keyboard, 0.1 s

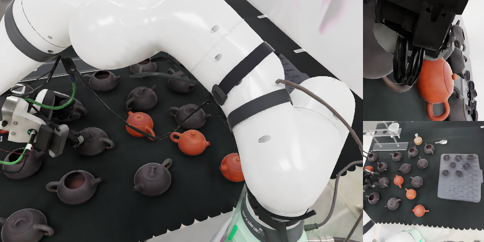R -254 642 627, 71 58 40, -48 -1 88, 66, tips -11 -85 261, -13 10 267, -38 -48 187, -55 -49 184, -73 -50 175. Camera 724, 2 70 71, 100 -4 0

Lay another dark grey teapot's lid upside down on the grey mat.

> d1 f5 w1 z5
